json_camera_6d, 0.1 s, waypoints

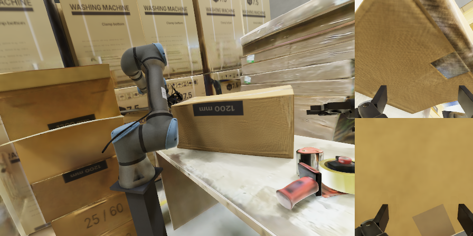R 545 -31 643, -84 3 54, -54 -14 -83, 87. L 30 -46 1043, 51 46 -73, -46 -57 -68, 88. Camera 353, -18 -96 -20
{"right": {"position": [0.545, -0.031, 0.643], "rotation": [-0.048, 0.990, -0.134, -0.536, -0.139, -0.833], "gripper": 0.087}, "left": {"position": [0.030, -0.046, 1.043], "rotation": [0.726, -0.683, 0.075, -0.462, -0.566, -0.683], "gripper": 0.088}}

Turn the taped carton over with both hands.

{"right": {"position": [0.552, -0.023, 0.648], "rotation": [-0.063, 0.985, -0.160, -0.563, -0.168, -0.809], "gripper": 0.087}, "left": {"position": [0.032, -0.040, 1.044], "rotation": [0.717, -0.693, 0.075, -0.484, -0.572, -0.662], "gripper": 0.088}}
